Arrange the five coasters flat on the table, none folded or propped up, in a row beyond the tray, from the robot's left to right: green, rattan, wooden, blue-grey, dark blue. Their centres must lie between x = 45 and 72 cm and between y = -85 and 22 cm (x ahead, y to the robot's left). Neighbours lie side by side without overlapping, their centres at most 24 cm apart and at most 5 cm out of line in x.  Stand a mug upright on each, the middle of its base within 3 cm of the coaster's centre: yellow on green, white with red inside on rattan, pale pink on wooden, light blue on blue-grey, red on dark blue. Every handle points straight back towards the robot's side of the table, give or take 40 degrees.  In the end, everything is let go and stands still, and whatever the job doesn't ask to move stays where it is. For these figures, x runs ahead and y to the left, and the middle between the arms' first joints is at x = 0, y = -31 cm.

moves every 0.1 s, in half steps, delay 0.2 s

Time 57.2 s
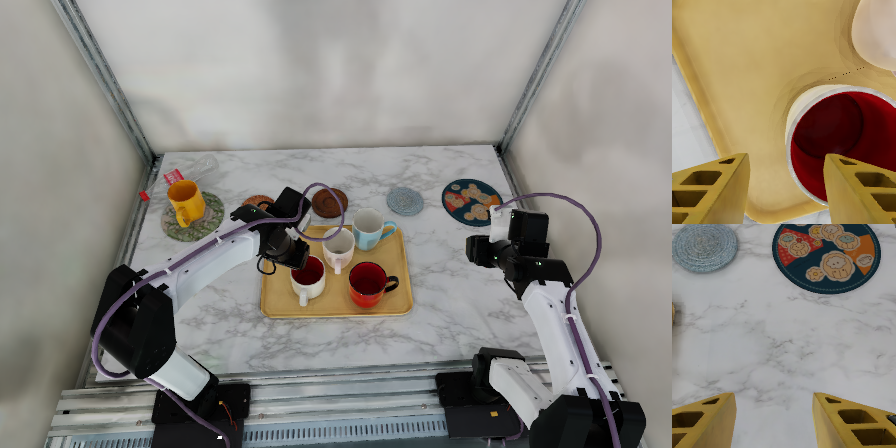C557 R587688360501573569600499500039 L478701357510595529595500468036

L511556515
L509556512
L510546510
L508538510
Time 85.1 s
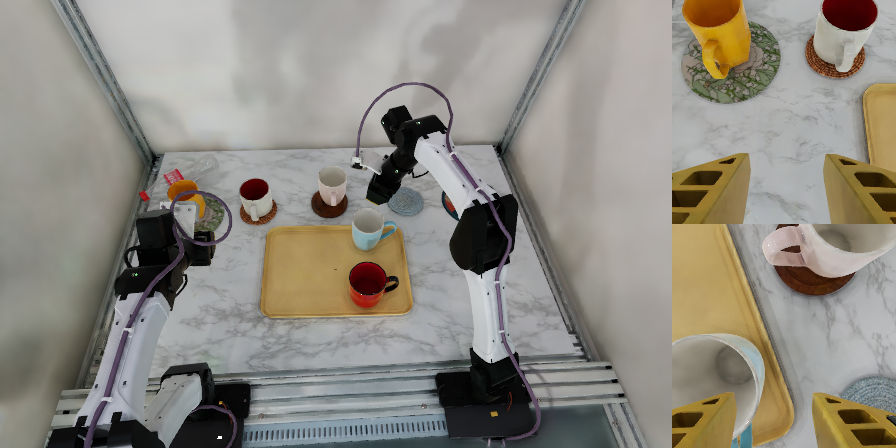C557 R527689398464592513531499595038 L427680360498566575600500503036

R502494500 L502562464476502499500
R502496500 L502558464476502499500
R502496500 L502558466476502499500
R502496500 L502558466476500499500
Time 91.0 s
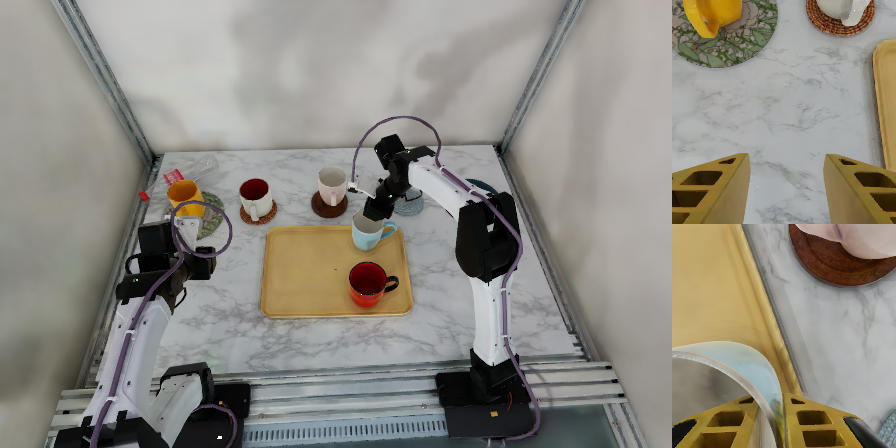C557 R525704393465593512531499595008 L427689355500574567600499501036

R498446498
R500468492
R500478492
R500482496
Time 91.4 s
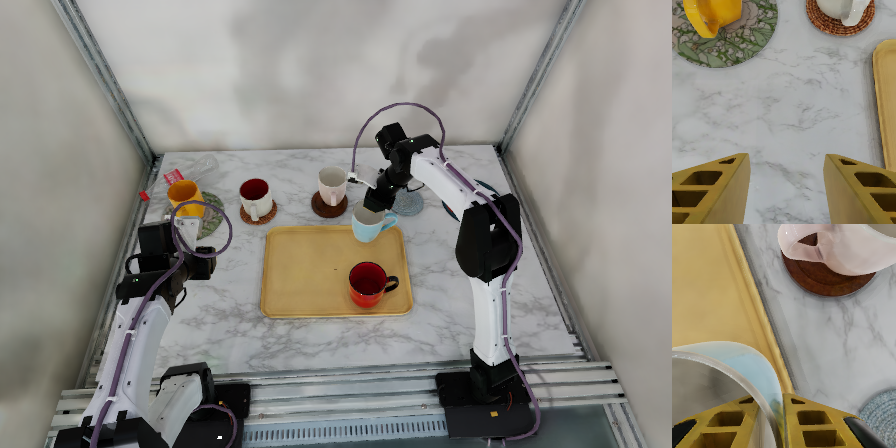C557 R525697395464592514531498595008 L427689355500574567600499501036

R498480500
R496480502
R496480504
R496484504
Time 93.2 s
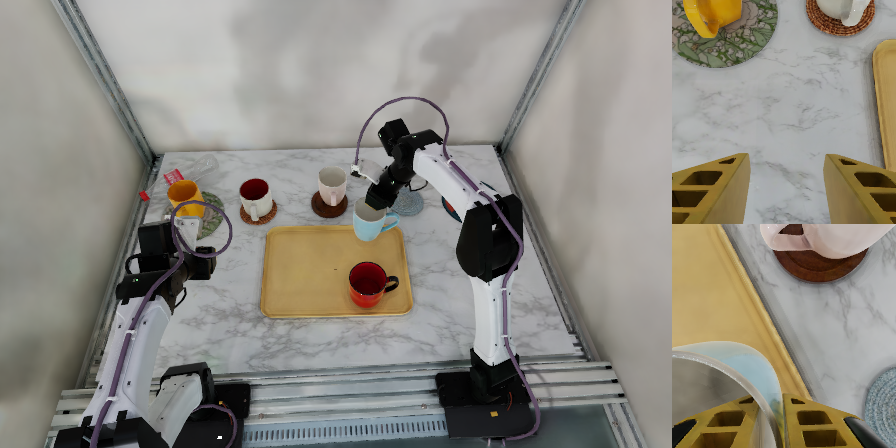C557 R529695396467593516551504586008 L427689355500574567600499501036

R581474564510580496492
R581474564512580497492
R583476566512582497492
R583474570514582495492
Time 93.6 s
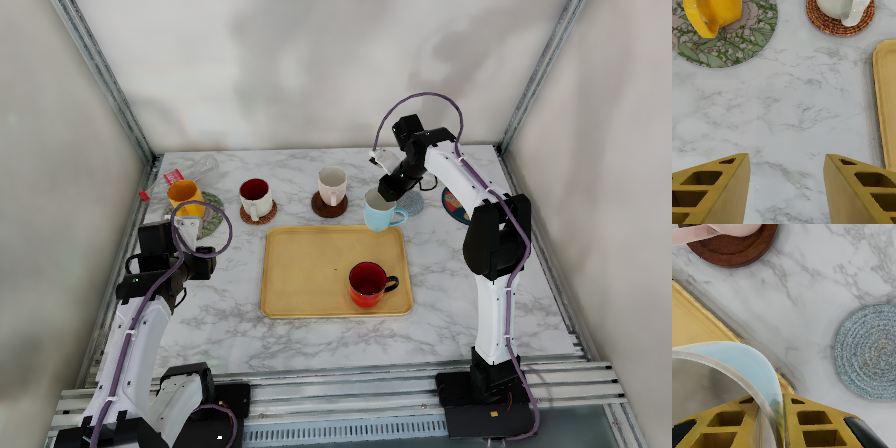C557 R539695403477594524578503562008 L427689355500574567600499501036

R585472574516584495492
R585478578516584495492
R587494576510584492492
R591526572504580492492
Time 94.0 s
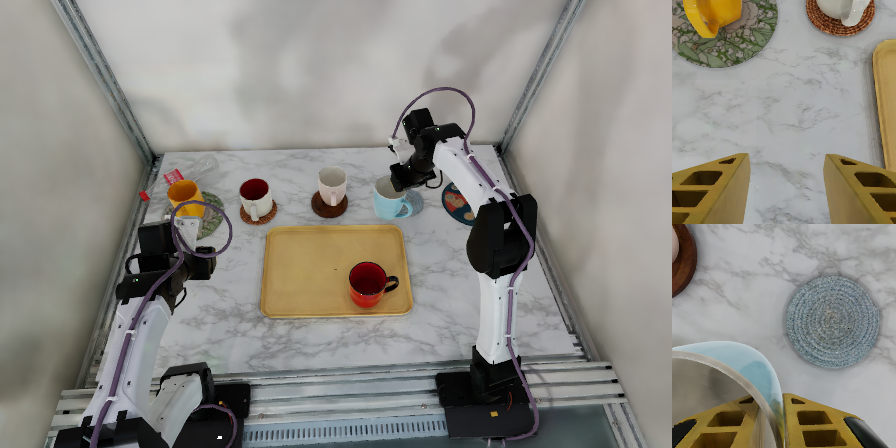C557 R547692408486594532594502535008 L427689355500574567600499501036

R593554566500576490492
R586570550498560490492
R576570541500544490492
R558554537504528490492
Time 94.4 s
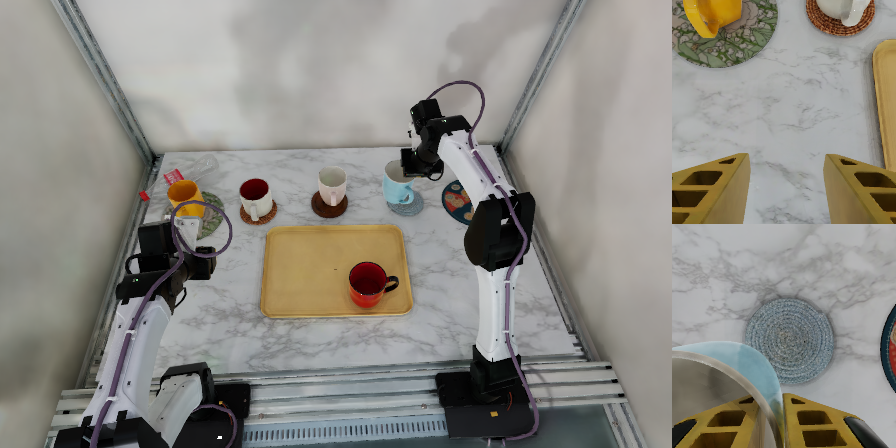C557 R557694418499593535600502497008 L427689355500574567600499501036

R545546534506520490492
R535540532506514490492
R529538529506510490492
R529536525505510488492
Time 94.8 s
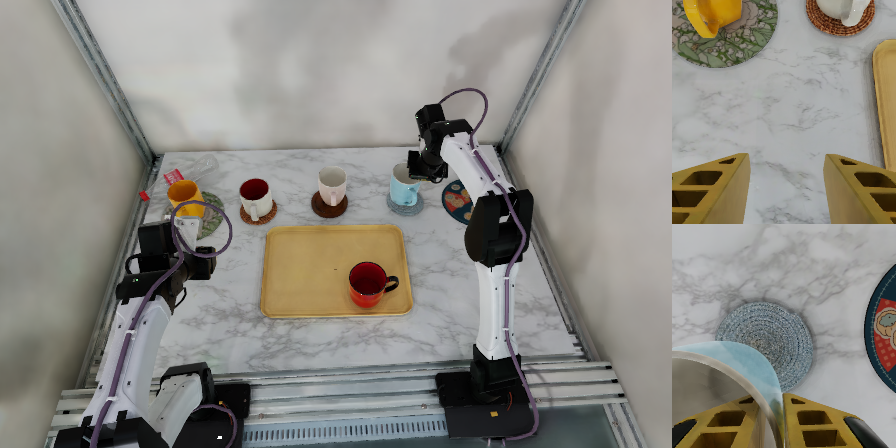C557 R561697419502594535599502489008 L427689355500574567600499501036

R529534525505508488492
R529532525505508488492
R529530523505508488492
R527528521504508490492
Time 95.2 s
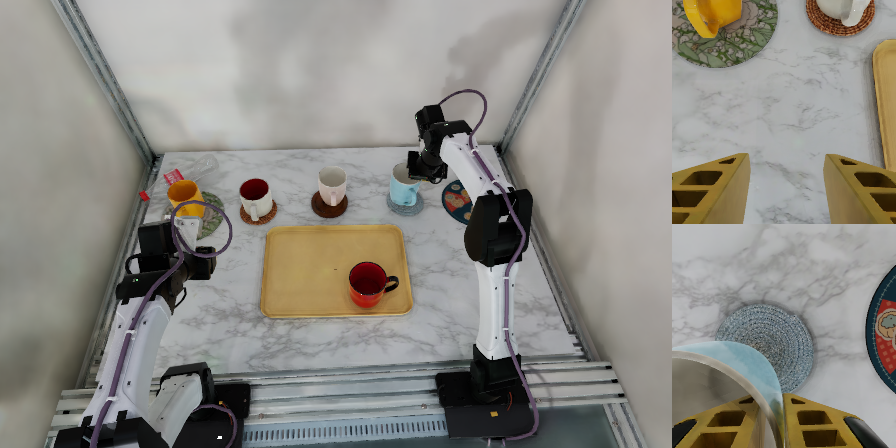C557 R561698420503594535599502488008 L427689355500574567600499501036

R521518515504506492492
R512504511504504496492
R504494508
R498494504
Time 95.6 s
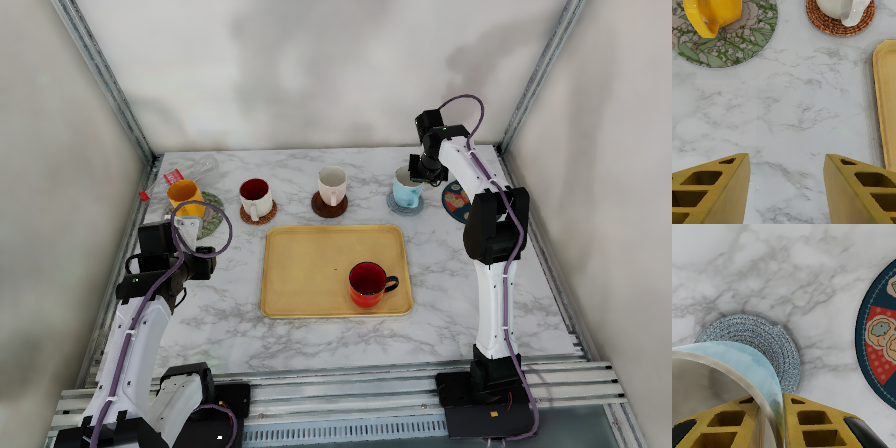C557 R564702422508593535599498485008 L427689355500574567600499501036

R496494500
R496494500
R496496500
R496496500
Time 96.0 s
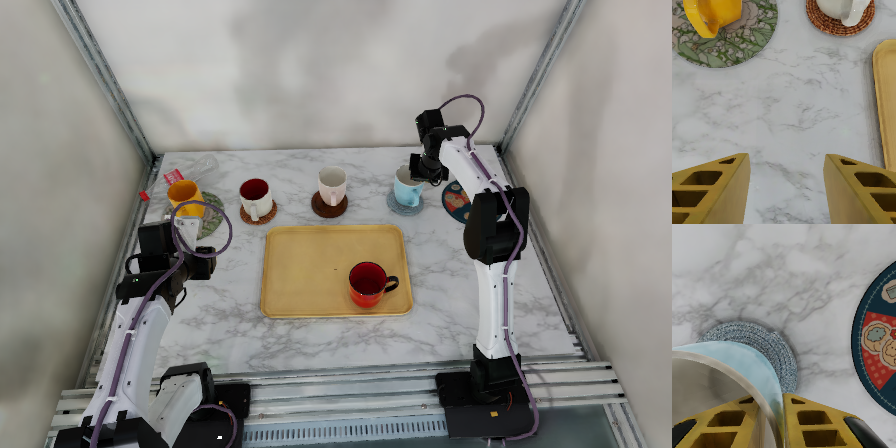C557 R565702423508593537599497484008 L427689355500574567600499501036

R496496500
R496496500
R498496500
R498496500
R498496500
R498496500
R498496500
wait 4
R498508500
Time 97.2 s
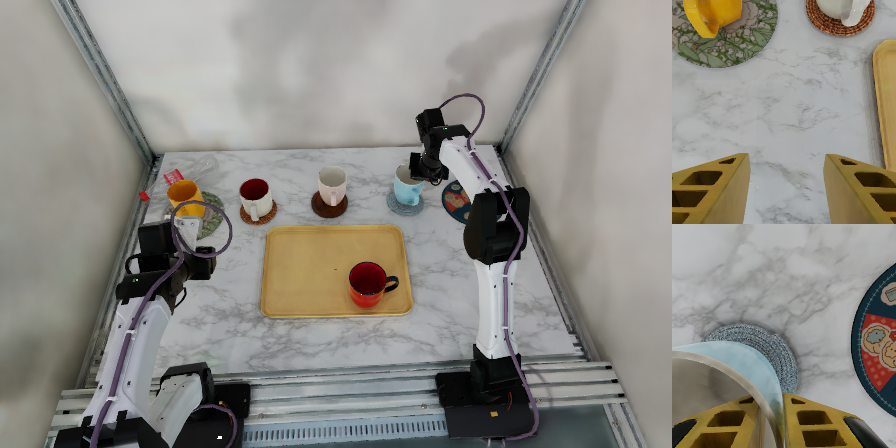C557 R564702423508592537599498484008 L427689355500574567600499501036

R498516504
R498528504
R498536504
R498538504
R498540504
R498544498496500500492
R498546492494498500492
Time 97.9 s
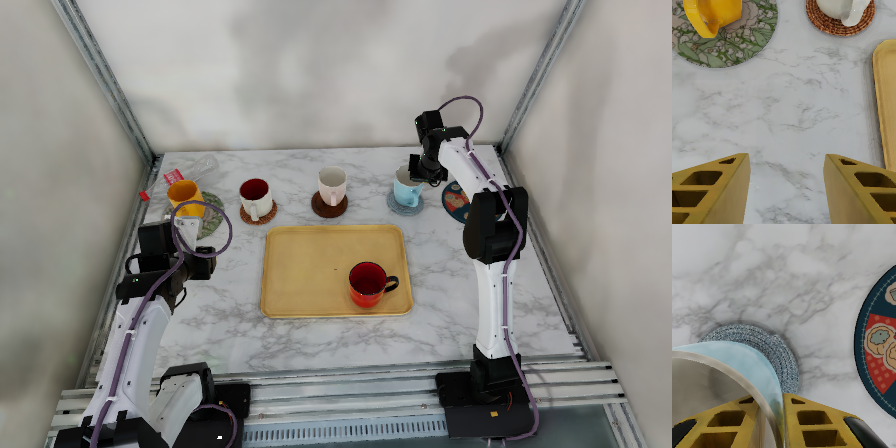C557 R564704423508593537599497484008 L427689355500574567600499501036

R500542492494498500528
R500542492494500500528
R500540490492500500521
R501540486490498500500
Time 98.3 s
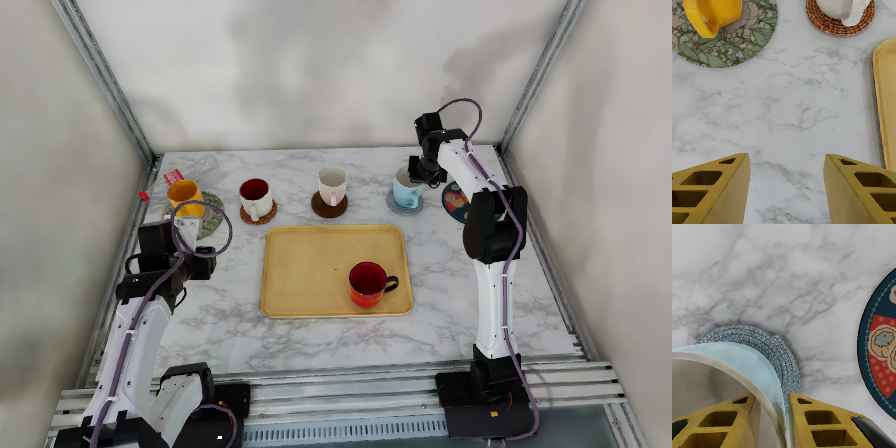C557 R564705424508592538599498484035 L427689355500574567600499501036

R501542484490498500500
R501542484490498500500
R501518484492498498500
R500486490498498498500
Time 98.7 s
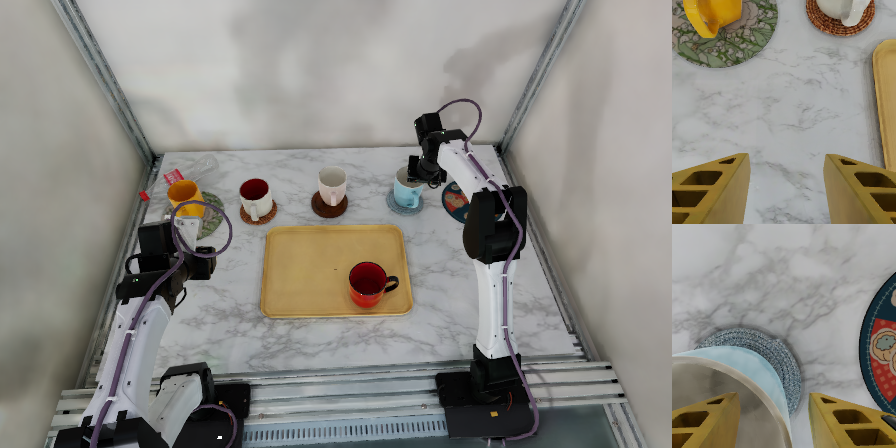C557 R564706424508592538599498484035 L427689355500574567600499501036

R500440494504498498500
R502402496510500496500
R491374478512490497500
R480362455514480497500
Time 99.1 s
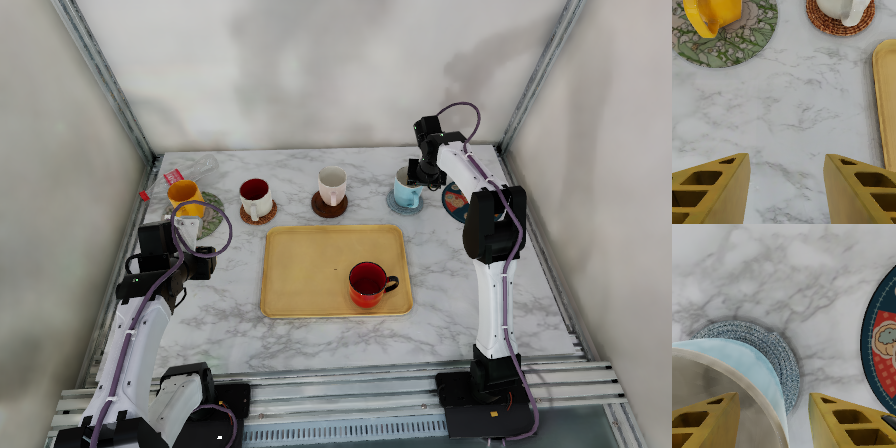C557 R564706423508593536599497484035 L427689355500574567600499501036

R460386408508460496500
R439412377502442498500
R426444361498430498500
R418462370500424500500
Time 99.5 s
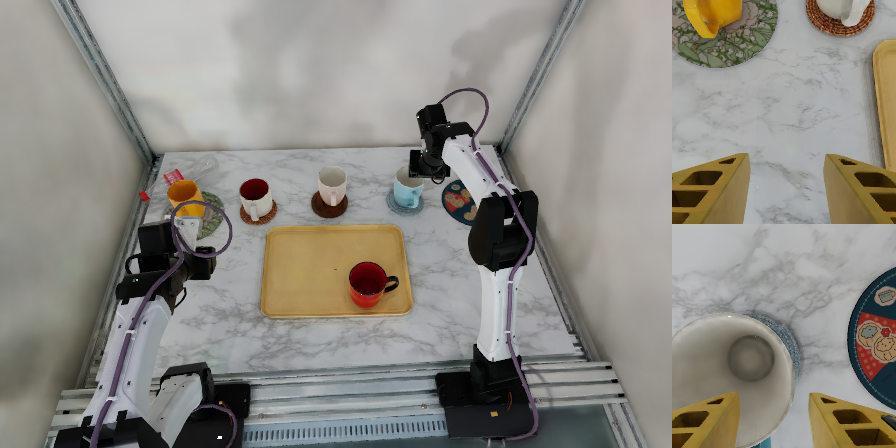C557 R561692413505592540600497496035 L427689355500574567600499501036

R416470374500422502500
R415468376502420502500
R415464378504420504500
R418464374504420502500
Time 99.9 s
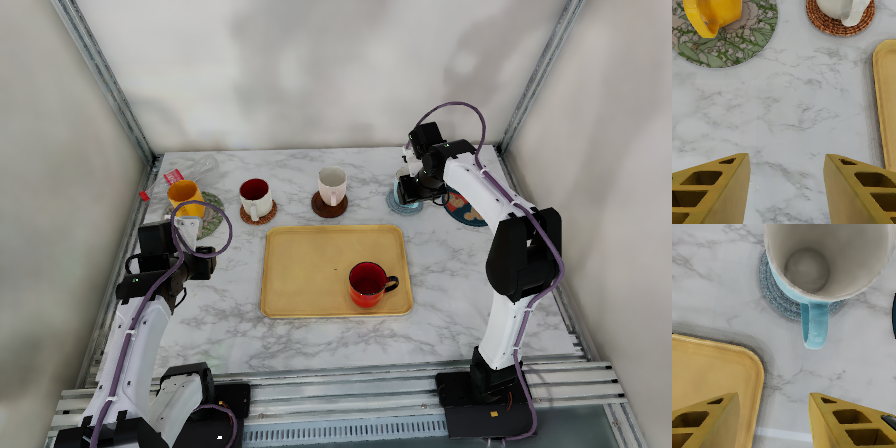C557 R549692392492594533595497531035 L427689355500574567600499501036

R421470376502426502500
R427476377500430502500
R441490383498440500500
R453500390498450500500
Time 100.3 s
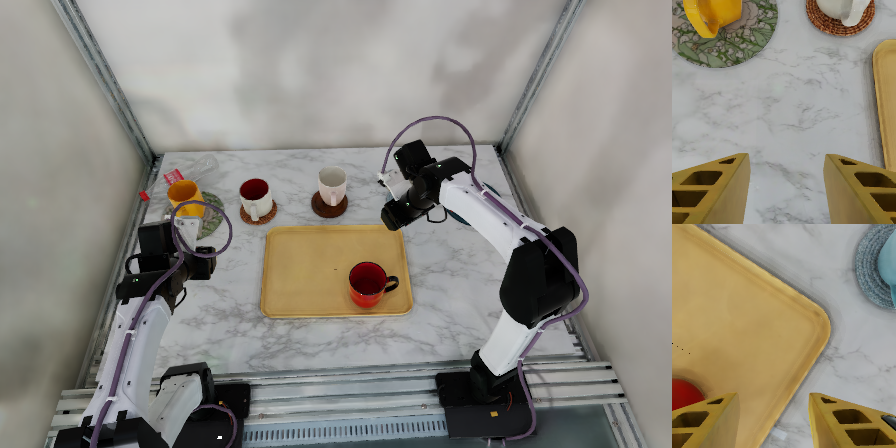C557 R538690377481594529581498559035 L427689355500574567600499501036

R466506408498464500500
R473506427500474502500
R480500451502484504500
R483496467506490504500
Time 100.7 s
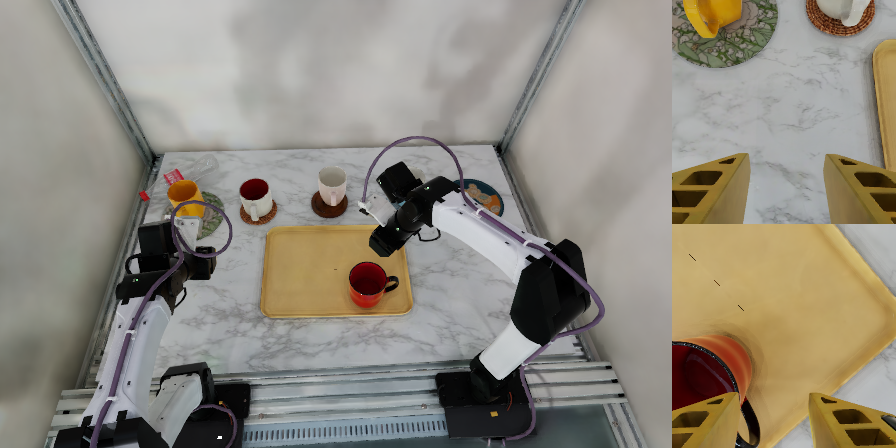C557 R530694360478595520564499577035 L427689355500574567600499501036

R489486481508492506500
R493480488508494506500
R496476494508498506500
R498476494506498506500
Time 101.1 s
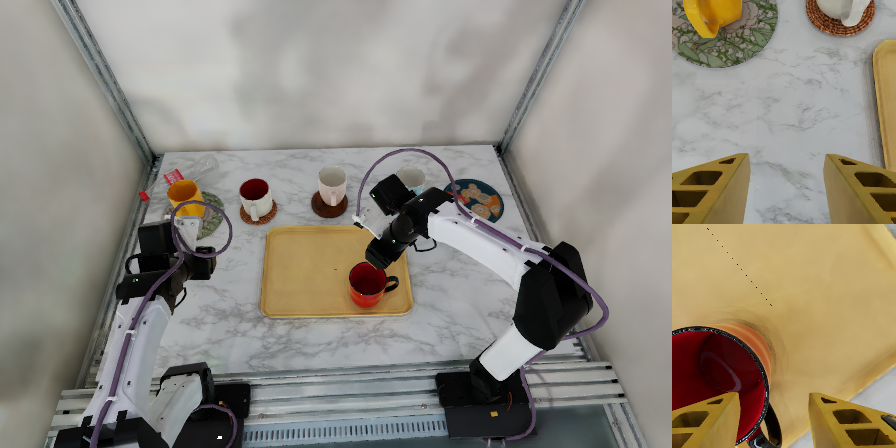C557 R529696357477596519561499579035 L427689355500574567600499501036

R498476492506498506500
R500478490506498504500
R498480492504498504500
R498490494
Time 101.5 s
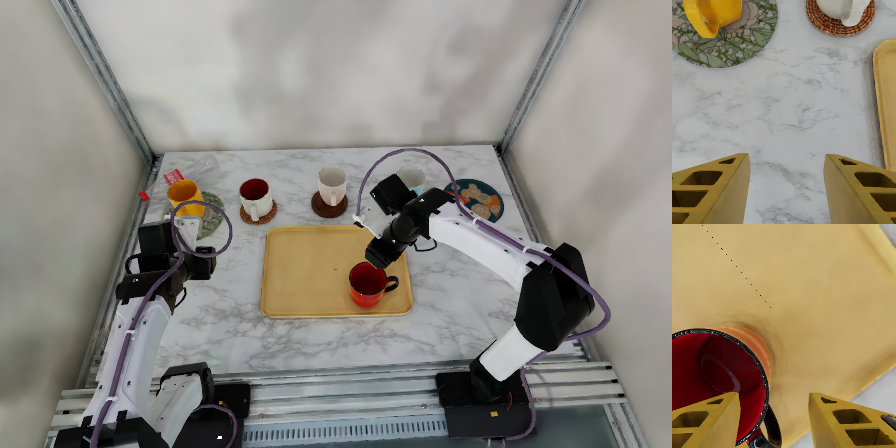C557 R529695357476595521561498579035 L427689355500574567600499501036

hold
hold
hold
hold
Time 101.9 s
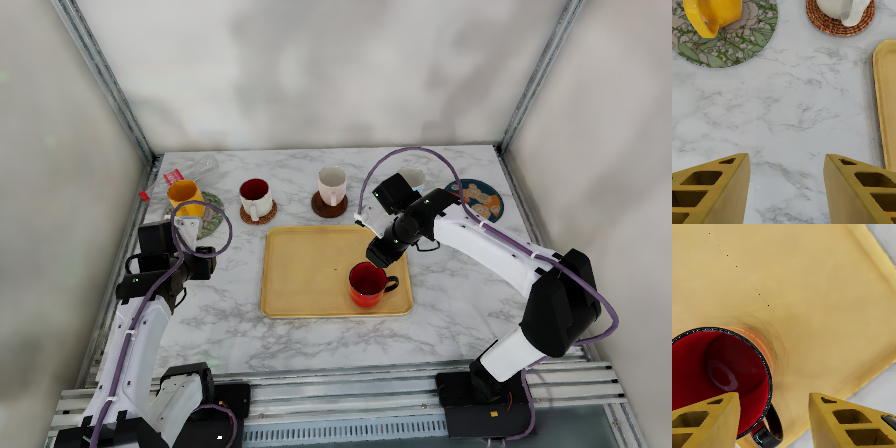C557 R528693356474594522561498579035 L427689355500574567600499501036

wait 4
R498516496498504500500
R498528494498508500500
R496546494500512500500
R492554502502514500500
R491550512506512502500
R493546522510510502500
R495546526510508502500
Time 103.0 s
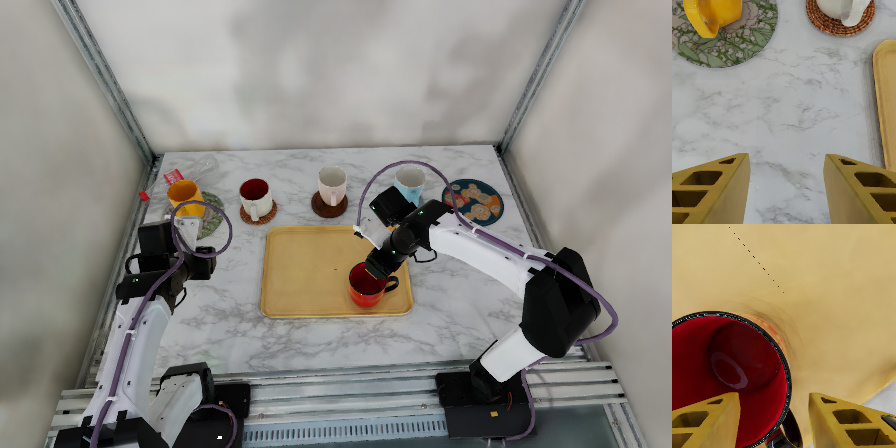C557 R528702352476595518563501578035 L427689355500574567600499501036

R495546524510508500500
R495538524508506500500
R497532524506506498500
R497522522506506498500
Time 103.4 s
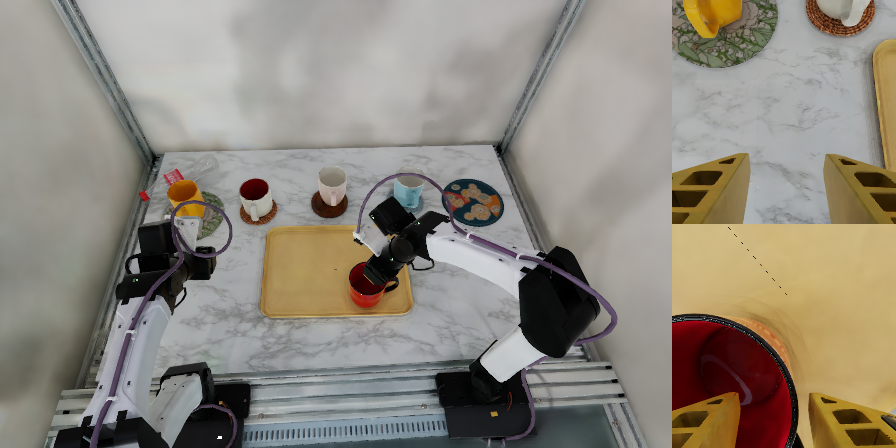C557 R528707352475595520564501577035 L427689355500574567600499501036

R499516520506506498500
R501514516504506496494
R501514514504506496494
R501514514504506496489
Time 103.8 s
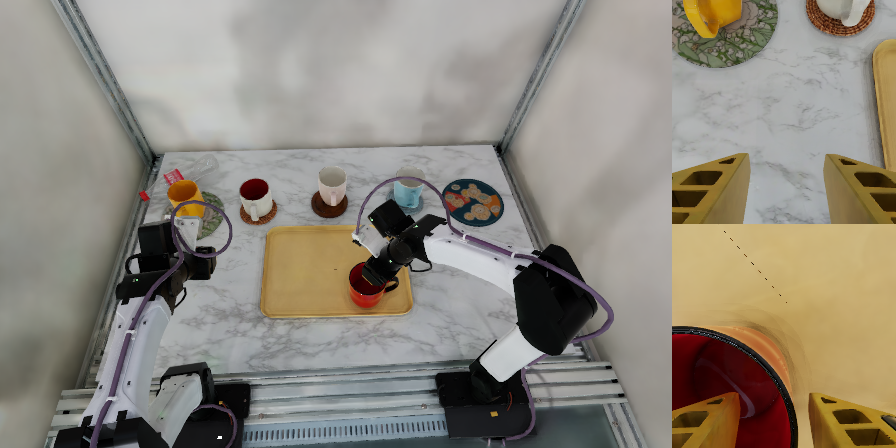C557 R527709353474594521564501577033 L427689355500574567600499501036

R501514514504506496492
R504512510502504496500
R504508508
R504504504
